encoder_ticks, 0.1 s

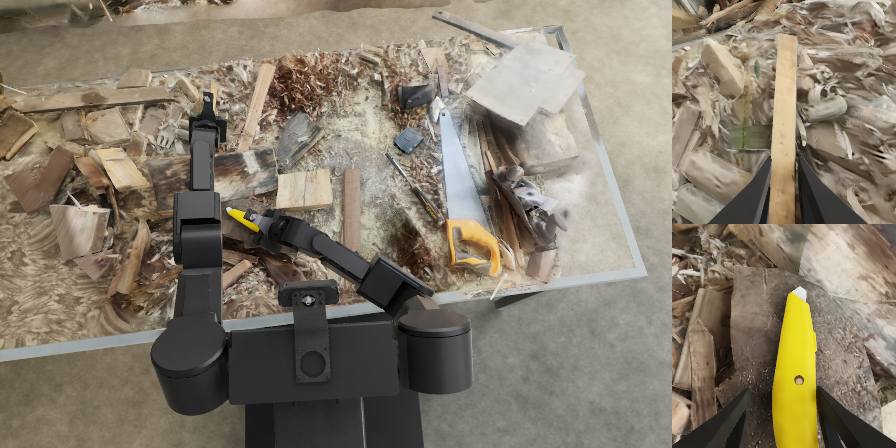R joints -21 2 53 -92 -19 8 55, 352 161 80, 34 66 -67, 90 -44 1, 50. L joints 50 -10 -7 29 -2 -6 -31, 703 301 45, 72 10 -69, -6 -98 -21, 19. Camera -18 -45 1292, 29 0 -96, -5 -100 -1
1814,2069,2654,996,1831,2141,2675,50,2611,1939,1973,2376,2022,1974,1697,19

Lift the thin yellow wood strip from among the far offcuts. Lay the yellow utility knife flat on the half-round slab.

1804,2069,2648,981,1831,2134,2696,52,2613,1940,1973,2379,2022,1977,1692,0
